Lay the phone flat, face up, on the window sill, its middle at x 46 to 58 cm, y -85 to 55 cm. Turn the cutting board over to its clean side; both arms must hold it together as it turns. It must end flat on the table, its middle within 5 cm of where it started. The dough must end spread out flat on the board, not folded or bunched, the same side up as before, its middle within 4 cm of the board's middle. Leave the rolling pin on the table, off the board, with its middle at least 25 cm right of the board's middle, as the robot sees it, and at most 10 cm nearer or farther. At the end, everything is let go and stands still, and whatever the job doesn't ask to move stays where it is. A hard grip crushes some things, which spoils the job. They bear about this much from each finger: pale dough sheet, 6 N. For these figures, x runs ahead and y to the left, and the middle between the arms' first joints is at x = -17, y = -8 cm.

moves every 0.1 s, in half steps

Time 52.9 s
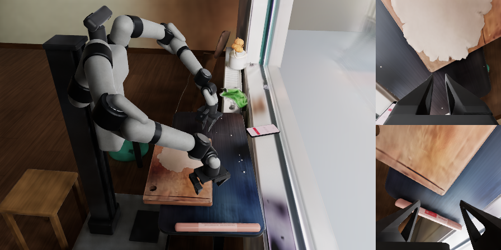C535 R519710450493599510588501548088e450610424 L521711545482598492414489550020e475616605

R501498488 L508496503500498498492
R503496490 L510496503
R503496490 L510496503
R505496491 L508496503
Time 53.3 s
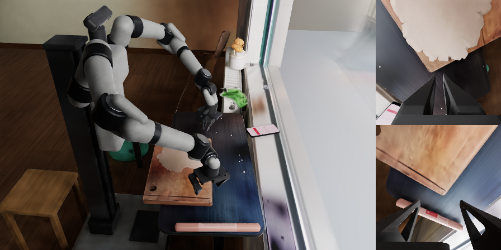C535 R518710449493599510588502548088e450610424 L521711545482598492414488550016e475616605

R505496493 L506498503
R504498496 L504500502
R504498496
R502498498
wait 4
L502500498500506498500e500498498
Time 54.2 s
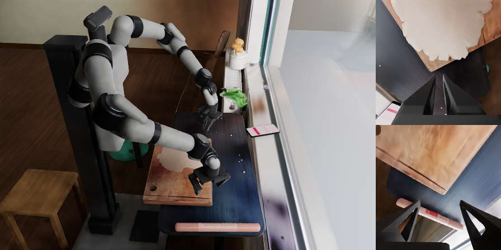C535 R518710449493599510588502548088e450610424 L522711545482598492414489550016e475616605

L506500495501518490500e500496498
L509500487500536482500e500490498
L504500479498552476500e500486496
L495500474497566474500e498482496
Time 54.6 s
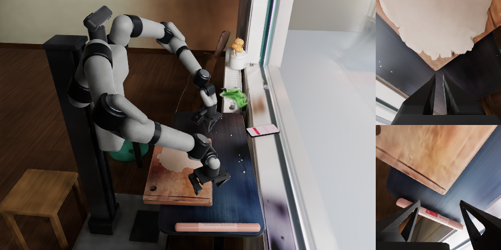C535 R518710449493599510588502548088e450610424 L523712544494600495430499571016e475614604

L483498474498576476500e498480496
L465500475498582482500e498478496
L450504485501582488500e497478494
L439508498503580494500e498478496
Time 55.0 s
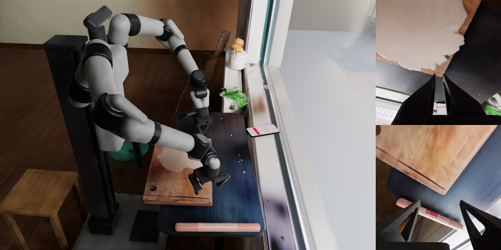C535 R518710449493599510588502548088e450610424 L516714542503600496480504598016e474611604

L437508510504572500500e498480496
L444508518506560503500e498482496
L456504521506546503500e498486496
L471500511504528502500e500490498
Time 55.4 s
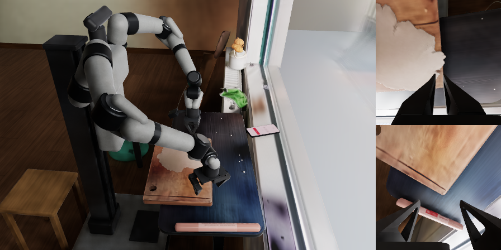C535 R518710449493599510588502548088e450610424 L506716546500600500517500598016e474608603

L488498501500512500500e500494498
L496498496
L496498496
L496498498
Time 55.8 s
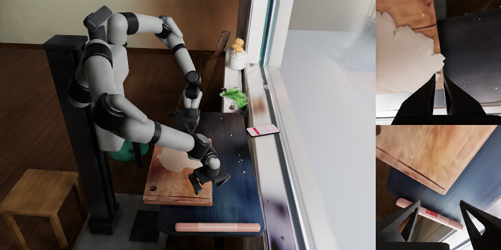C535 R518710449493599510588502548088e450610424 L505716546501600500520500598016e473608603

L496498498
L498498498
L498500496
L498500498
hold
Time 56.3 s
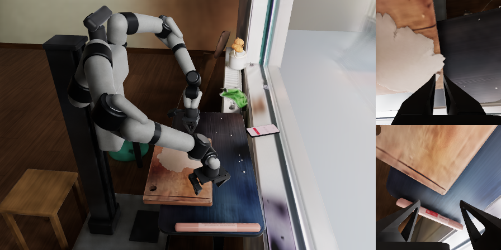C535 R518710449493599510588502548088e450610424 L505715546500600500521500598016e473608603

L494512499
L494522501
L492526501
L492524501
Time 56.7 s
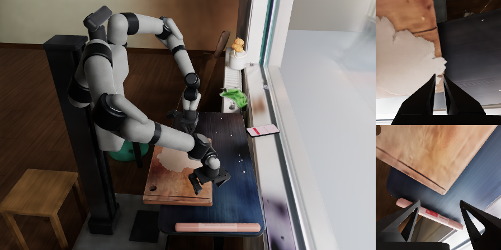C535 R518710449493599510588502548088e450610424 L503718546500600499522501597016e474609603

L496520502
L500518502
L500516502
L500516502
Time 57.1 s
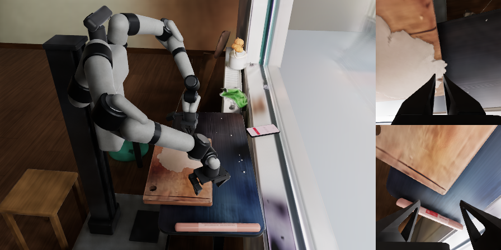C535 R518710449493599510588502548088e450610424 L503721546500600499522500598016e474611603

L500514500
L500516502
L500512502
L500508502
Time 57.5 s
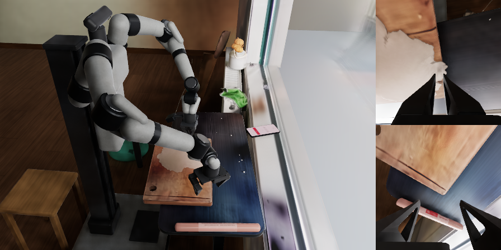C535 R518710449493599510588502548088e450610424 L503723546500600499522501598016e475612602

L500504500
L500504502
hold
L502502502502500500493
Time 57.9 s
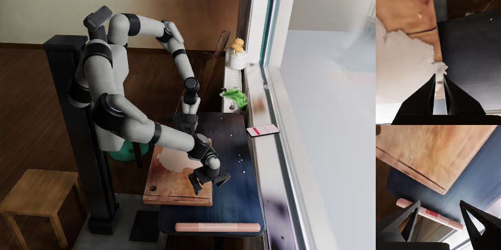C535 R518710449493599510588502548088e450610424 L503723546500600499522501598015e475612602

L500500502502500500493
L500500500
hold
hold
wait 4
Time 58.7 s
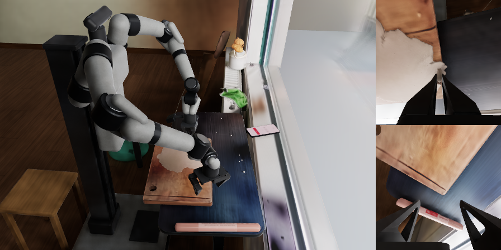C535 R518710449493599510588502548088e450610424 L503723546501600500522500598010e475612602

hold
L503484506
L503468510
L514474535500496500500
L524488562500490500500
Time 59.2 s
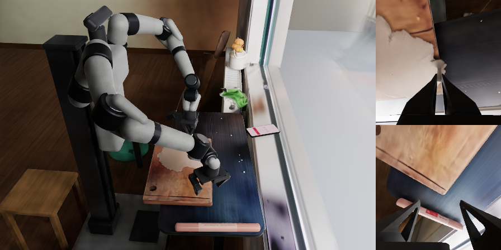C535 R518710449493599510588502548088e450610424 L504720549500600500521500598010e473609604

L530498577500486500500
L522498556500492500500
L521496550500492498500
L526494558498492498500
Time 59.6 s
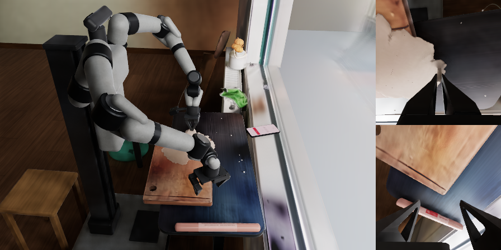C535 R518710449493599510588502548088e450610424 L507720560499600499515501599010e470608606

L532496577500488498500
L524498558502490498500
L517498551500492500500
L520498556498492500500
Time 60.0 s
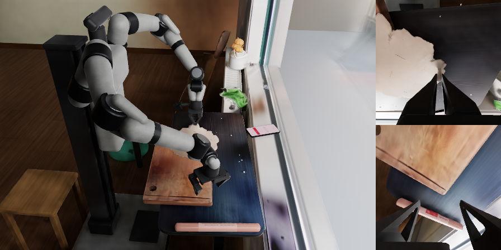C535 R518710449493599510588502548088e450610424 L511720571499600500509500600010e468607608

L526500574500488498500
L516502557502492500500
L511504551500492500500
L516506557498492500500
